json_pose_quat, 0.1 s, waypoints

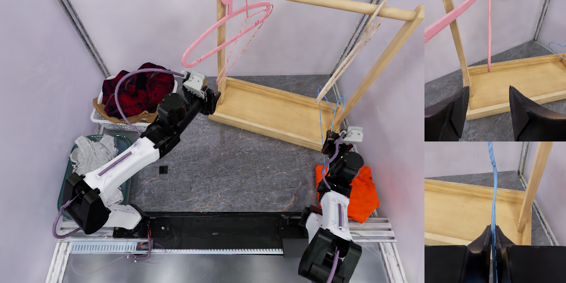R 301 -393 193, 99 -14 0, -14 -99 0, 4. L 374 32 346, 84 -54 0, -54 -84 0, 48. Camera -162 1 967, 49 4 -87, 1 -100 -4
{"right": {"position": [0.301, -0.393, 0.193], "rotation": [0.047, 0.705, -0.049, 0.706], "gripper": 0.004}, "left": {"position": [0.374, 0.032, 0.346], "rotation": [0.197, 0.679, -0.198, 0.679], "gripper": 0.048}}

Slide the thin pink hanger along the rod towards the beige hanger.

{"right": {"position": [0.301, -0.393, 0.194], "rotation": [0.051, 0.706, -0.049, 0.704], "gripper": 0.000}, "left": {"position": [0.397, 0.018, 0.347], "rotation": [0.195, 0.680, -0.196, 0.679], "gripper": 0.033}}
